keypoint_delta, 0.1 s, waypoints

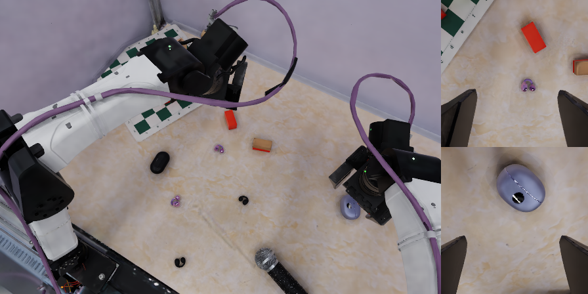R 319 651 154, 32 94 13, 62 -10 -78, 87. L -10 556 373, 17 80 57, 96 -1 -27, 74. Camera 753, 1 92 40, 100 -1 0

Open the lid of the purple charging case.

R482526514587487480509473452 L500502501504501498496501501
